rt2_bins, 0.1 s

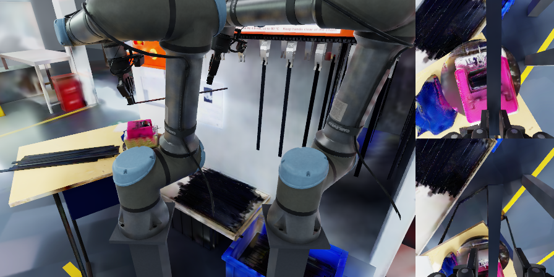R 404 36 331, -2 28 -96, -100 -5 1, 40. L 386 353 254, 1 -14 -99, -100 -6 0, 14. Camera -552 -14 577, 88 6 -46, 5 -100 -2

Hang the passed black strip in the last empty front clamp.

0 128 131 118 128 128 128 137 128 128 128 128 128 128 255
